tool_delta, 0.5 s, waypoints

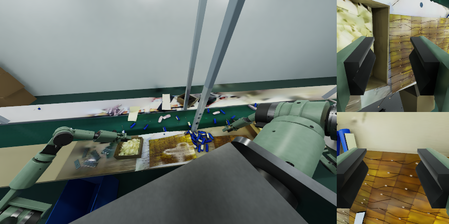R 514 716 473, -35 93 15, 94 33 12, 45. L -304 632 346, 59 75 31, 76 -64 9, 32. Base. Head -24 45. Camera 811, 0 71 70, 100 0 0

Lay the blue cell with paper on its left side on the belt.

R577615493474490518501 L500500500500500500502 B500500500
